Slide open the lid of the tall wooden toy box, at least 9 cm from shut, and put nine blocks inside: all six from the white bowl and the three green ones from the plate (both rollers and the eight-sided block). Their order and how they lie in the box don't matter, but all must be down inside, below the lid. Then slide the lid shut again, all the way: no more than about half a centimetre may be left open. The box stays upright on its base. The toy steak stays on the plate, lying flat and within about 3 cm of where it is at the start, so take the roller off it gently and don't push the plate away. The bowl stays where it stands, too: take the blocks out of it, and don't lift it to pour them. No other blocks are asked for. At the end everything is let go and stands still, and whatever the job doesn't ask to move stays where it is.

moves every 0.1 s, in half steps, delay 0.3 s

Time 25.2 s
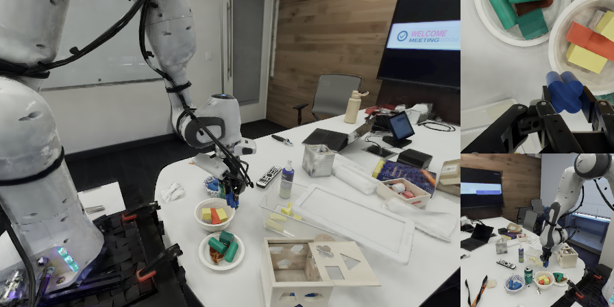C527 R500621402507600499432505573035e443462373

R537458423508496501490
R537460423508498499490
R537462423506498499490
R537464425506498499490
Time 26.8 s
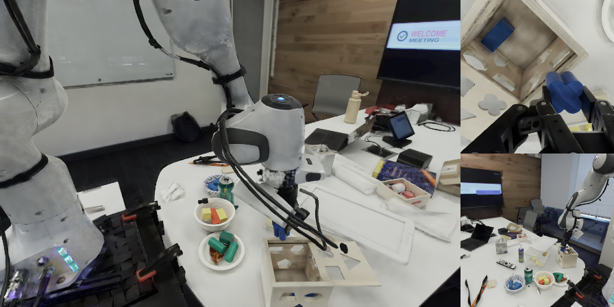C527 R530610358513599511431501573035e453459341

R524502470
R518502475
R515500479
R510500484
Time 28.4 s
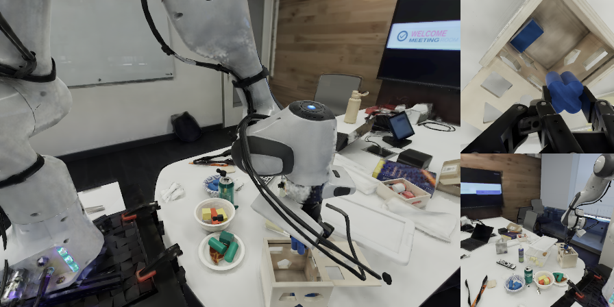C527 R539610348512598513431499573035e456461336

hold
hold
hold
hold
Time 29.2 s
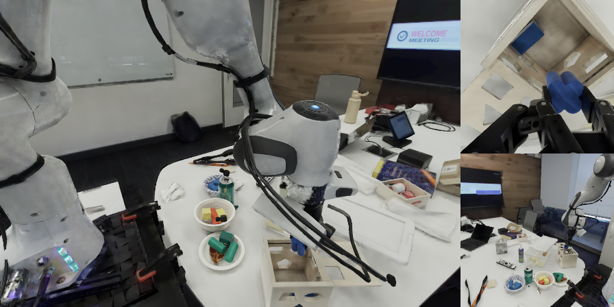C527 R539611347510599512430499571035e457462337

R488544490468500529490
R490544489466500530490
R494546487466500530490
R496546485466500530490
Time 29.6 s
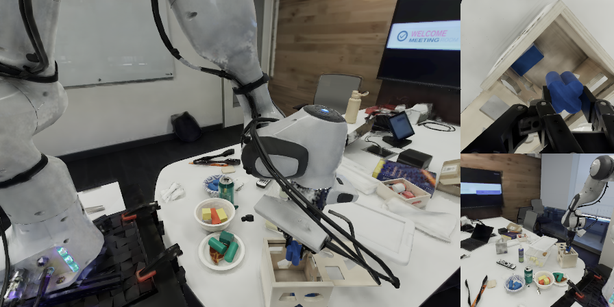C527 R534615343497600500429498570035e459464342

R498552484471500523490
R498558484478500518490
R498556490487500510490
R499550496493502505490
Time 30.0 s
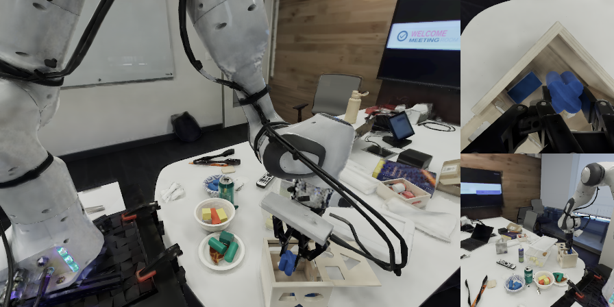C527 R532620341483597486428497570035e464470348

R502532500
R505516505
R505506507
R506500509
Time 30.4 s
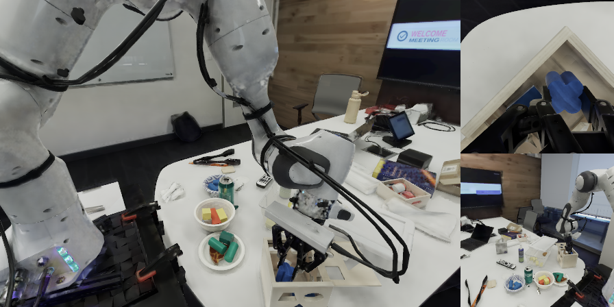C527 R531628338476595479428497569035e468476352

R503500508
R501500506
R498516502
R498532500
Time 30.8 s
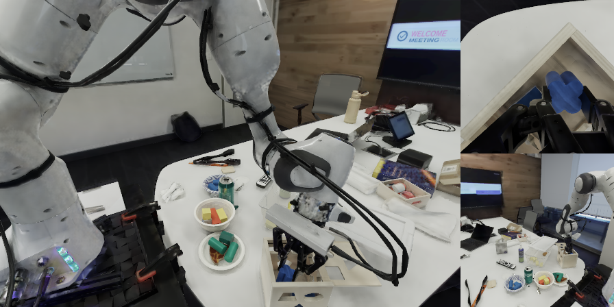C527 R531629339477595479428498570035e469478352

R500546498
R502554500
R506554501
R507550503
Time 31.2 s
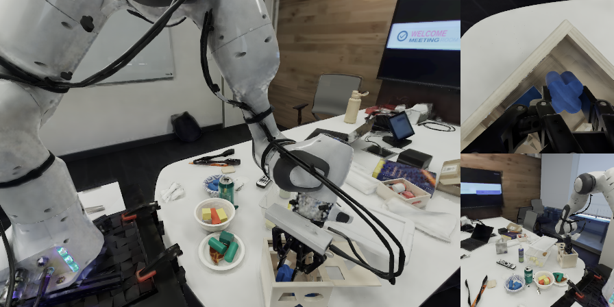C527 R531630339476595478429498570035e470479353

R509542505
R509534507
R507522509503500495514
R507514509504500497508
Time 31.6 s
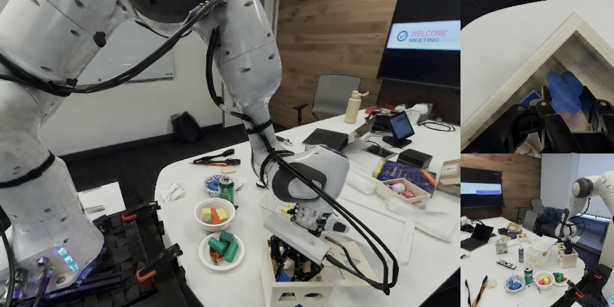C527 R530638338475594477428499570035e473484354

R506508509504502497508
R505506507
R503506508
R501506508
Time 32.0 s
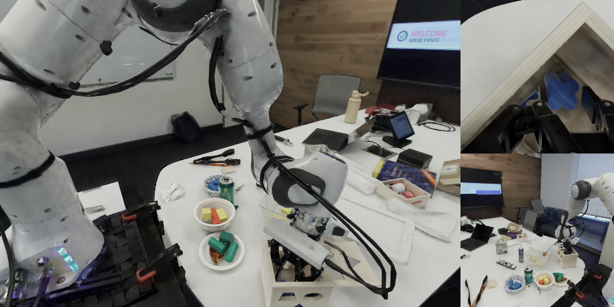C527 R531640338476594476428499570043e474486354

R501506508
R501506506
R500504502
hold
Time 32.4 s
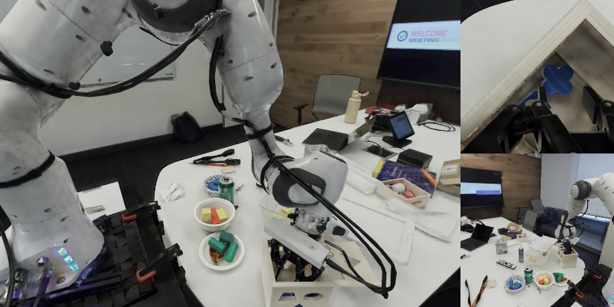C527 R531640339476594477428499570043e474486354

hold
R494486501
R490470504
R488442504
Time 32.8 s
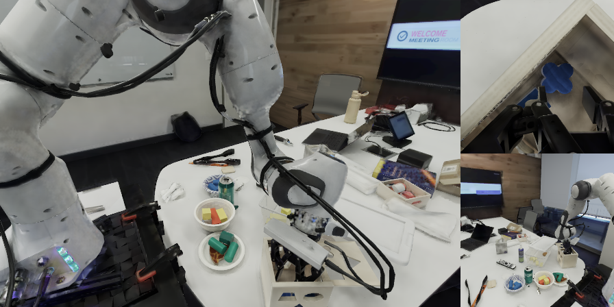C527 R531641339477595477429499570043e474486354

R488416502
R482392501
R475376498
R462374506
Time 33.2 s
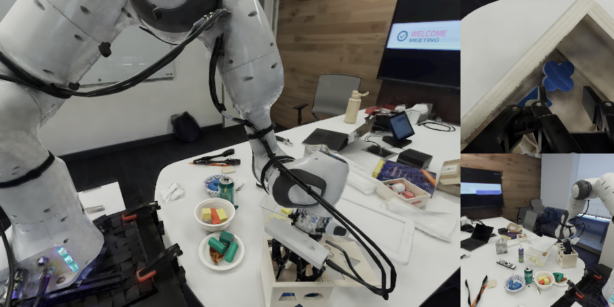C527 R533638339478595478429500571043e473483353

R452378514499496504500
R434398533498498502507
R420416547498500500507
R410438559498506498505
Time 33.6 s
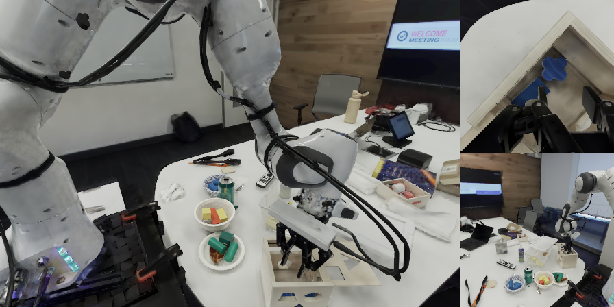C527 R533624341478596480430499572043e467475352

R405454564497512496500
R407468567499516492500
R412478569500518490500
R412484571502520488500
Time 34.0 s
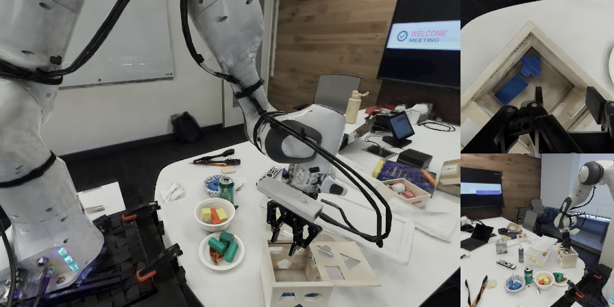C527 R526615350479596481432499574050e459466354

R412486573504520487500
R412486573504520487500
R414488572504522489500
R414490572504522489500
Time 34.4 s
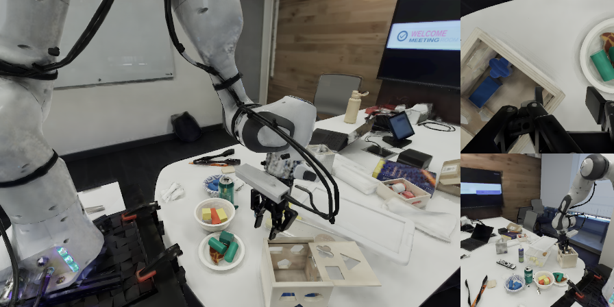C527 R517615360482597483438502579050e454462356

R416492570504522487500
R418494570504520487500
R416496570504520487500
R418498570506522489500
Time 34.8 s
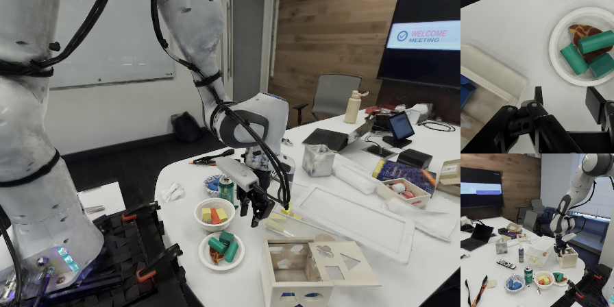C527 R507616373487598487449505586050e448459359

R418500568506522489500
R419502565504522489500
R419504565504520487500
R421506565504520487500
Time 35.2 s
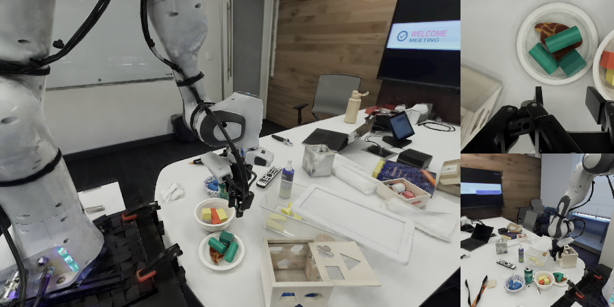C527 R497618385492599490458505591050e444458364

R421508565504520487500
R426510560503518491500
R435512551501514494500
R447512539501510494500
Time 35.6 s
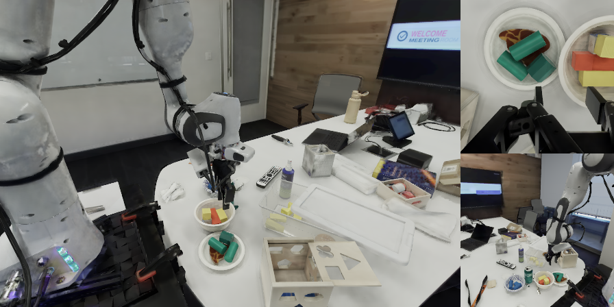C527 R487620396498600493469506595050e440458369

R456512529499508496500
R465512520
R470508515
R475506510
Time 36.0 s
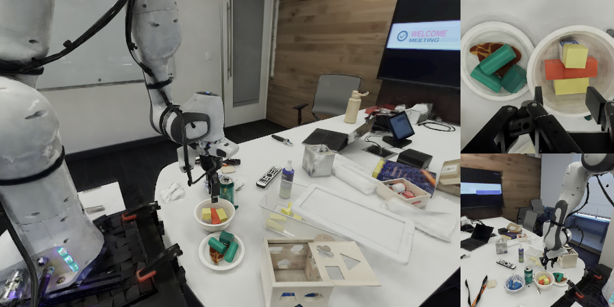C527 R479622405501600495475505597050e436459374

R479506509
R481506509
R481506509
R481506511
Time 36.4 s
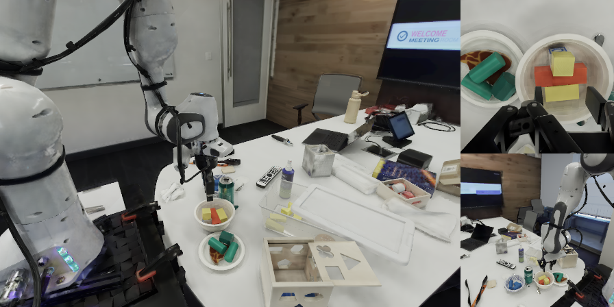C527 R476623408501600495476505597050e434459376

R483506511
R487504508
R491502506
R492502503
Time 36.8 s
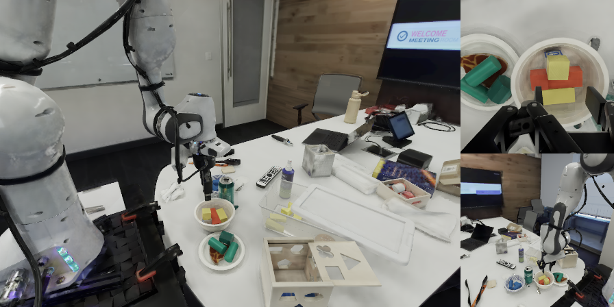C527 R474624409501600495476505597050e434460377

R494502501
R494502501
R494502501
hold
hold
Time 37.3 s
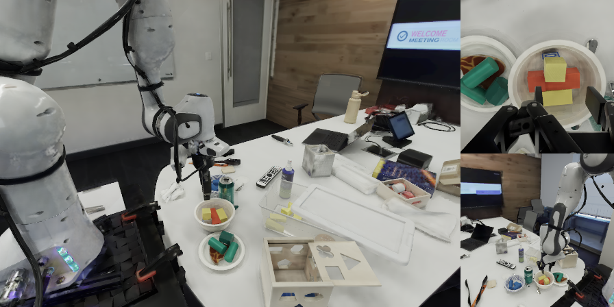C527 R474624410501600495476506597050e433460378

R501500496
R503500495
hold
hold
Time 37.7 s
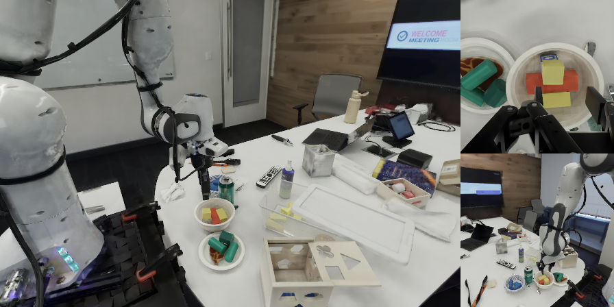C527 R473624410501600494476506597050e433460378

hold
hold
hold
R500520500
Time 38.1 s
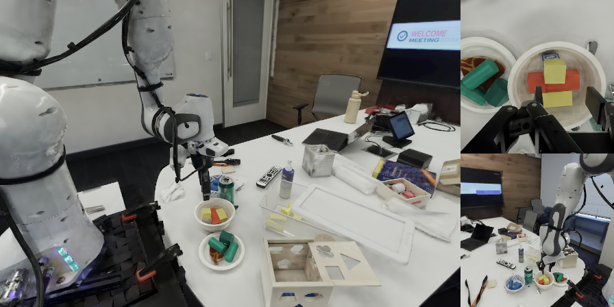C527 R473624410501600494476506597050e433461379

R502540502496498499500
R504562499
R504578501
R504576499
R502570502
R501546504
R503526506
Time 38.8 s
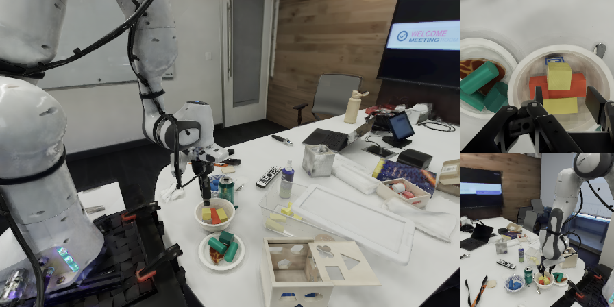C527 R473632408502600492475509597050e436466384

R503510508
R502502510
R501500508
R499500508
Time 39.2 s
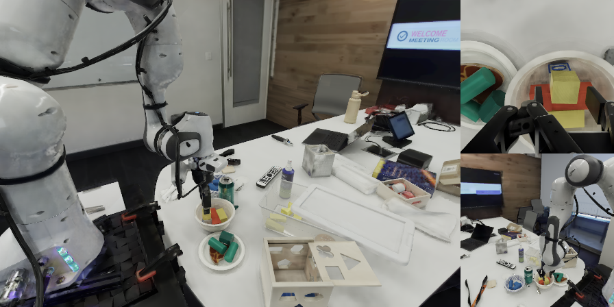C527 R473638408502600491475510596050e438471388

R501510504
R500520500
R500526498
R500528498
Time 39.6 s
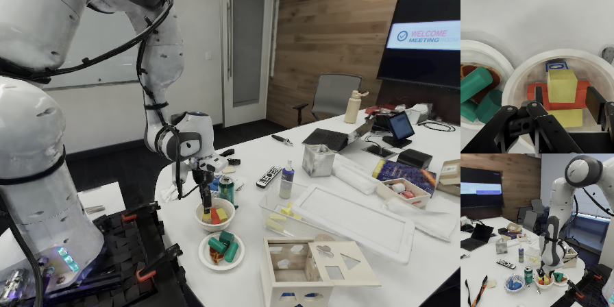C527 R474638409502600492476508597050e440472388

R500522500500500500460
R502514500500500500460
R502508502500500500460
R502504502500500500464
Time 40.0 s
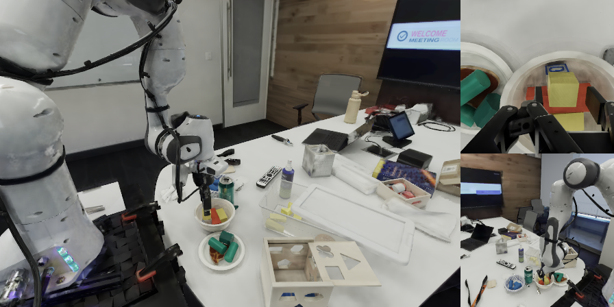C527 R473641408502600492476508597046e441473389

R500502500500498500471
R500502500500498500471
R500502500500498500471
hold
